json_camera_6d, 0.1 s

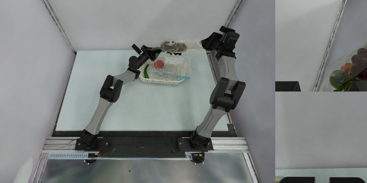R 398 -307 950, -35 -69 63, 88 -2 47, 0. L 147 -278 1001, 72 -68 -17, 38 58 -72, 22. Camera 955, -3 -50 -87
{"right": {"position": [0.398, -0.307, 0.950], "rotation": [0.317, -0.723, -0.614, 0.881, -0.016, 0.473], "gripper": 0.000}, "left": {"position": [0.147, -0.278, 1.001], "rotation": [-0.586, -0.450, -0.674, 0.381, 0.582, -0.719], "gripper": 0.022}}

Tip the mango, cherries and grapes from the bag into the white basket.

{"right": {"position": [0.386, -0.270, 0.913], "rotation": [0.246, -0.768, -0.592, 0.846, -0.128, 0.517], "gripper": 0.000}, "left": {"position": [0.137, -0.289, 1.004], "rotation": [-0.614, -0.422, -0.667, 0.420, 0.542, -0.728], "gripper": 0.000}}
